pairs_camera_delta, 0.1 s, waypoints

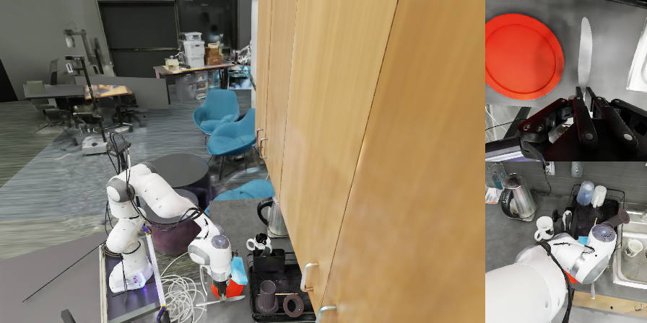R -90 608 1206, 0 88 48, 18 47 -86, 12. Camera 1205, 0 -86 -51

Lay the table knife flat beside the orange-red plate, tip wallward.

position x=+17 y=+19 z=+6 rotation rx=+1.4 ry=+2.6 rz=+1.8 grip=-12
